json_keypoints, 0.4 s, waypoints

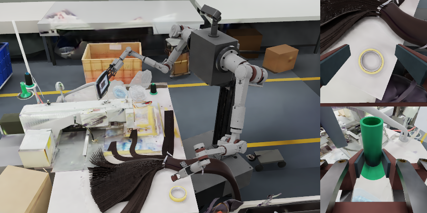R 600 -637 172, 79 33 -53, 38 -92 0, 30. L 557 492 125, 5 -57 -82, -100 -7 -1, 78. Base. Camera 1103 1367 1277, -37 -74 -56, -90 44 0
{"right": {"points": [505.4, -676.4, 234.8, 590.2, -614.3, 171.6, 609.1, -660.4, 171.5]}, "left": {"points": [550.8, 560.2, 223.5, 507.9, 488.1, 124.7, 605.5, 495.3, 125.5]}, "base": [0.0, 0.0, 0.000]}

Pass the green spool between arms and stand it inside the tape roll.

{"right": {"points": [411.2, -641.3, 308.1, 489.8, -575.7, 244.7, 500.9, -592.3, 244.5]}, "left": {"points": [550.9, 560.3, 223.8, 508.0, 488.3, 124.9, 605.9, 495.5, 125.8]}}
